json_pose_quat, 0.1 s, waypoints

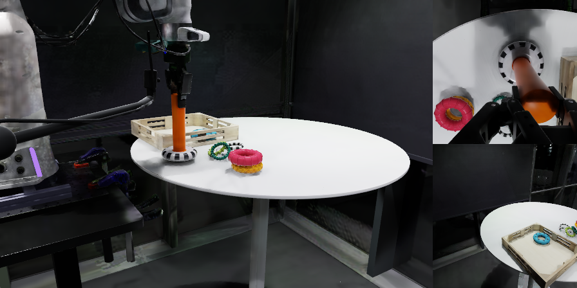R 411 -36 175, 0 0 -100, 3 100 0, 41. Camera -48 -1037 359, 49 83 -27, 86 -50 0
{"arm": {"position": [0.411, -0.036, 0.175], "rotation": [0.000, 0.014, 1.000, 0.002], "gripper": 0.041}}

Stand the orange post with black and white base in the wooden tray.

{"arm": {"position": [0.416, -0.005, 0.238], "rotation": [-0.001, 0.014, 1.000, 0.002], "gripper": 0.001}}
